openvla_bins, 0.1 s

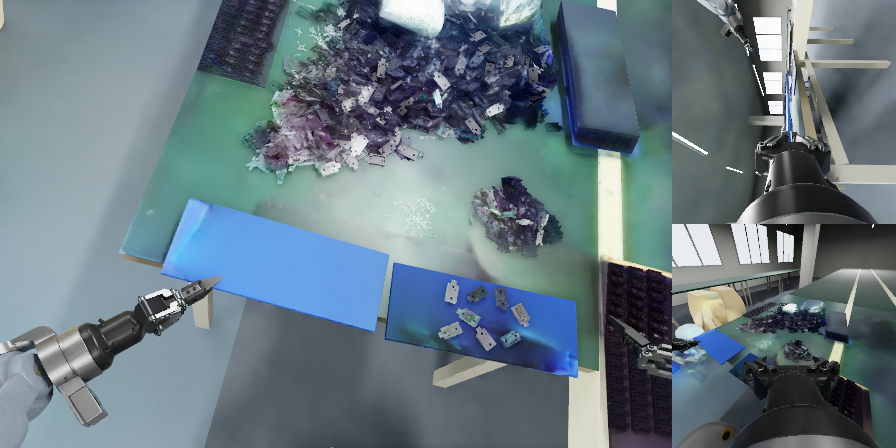R 401 107 734, -39 -50 78, 92 -26 29, 103. L -180 86 829, 81 -45 38, -19 41 89, 7. Camera 853, 19 -40 -90

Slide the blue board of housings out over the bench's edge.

128 128 128 128 128 128 255 126 129 130 127 128 128 0
